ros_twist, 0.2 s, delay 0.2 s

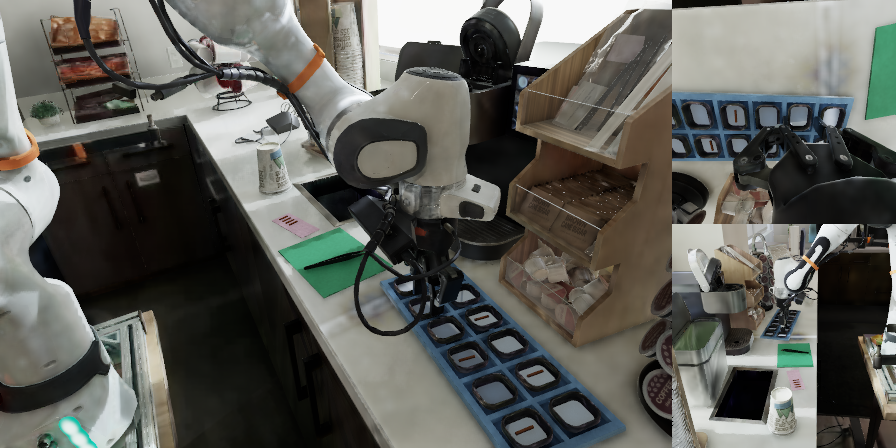R 520 -122 26, 1 2 -100, 12 99 2, 50. Camera 193 -551 468, 34 80 -49, 89 -44 -9

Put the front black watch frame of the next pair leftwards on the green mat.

twist: {linear: {x: 0.000, y: -0.002, z: 0.002}, angular: {x: 0.00, y: 0.00, z: 0.00}}
gripper: {position: 0.050}
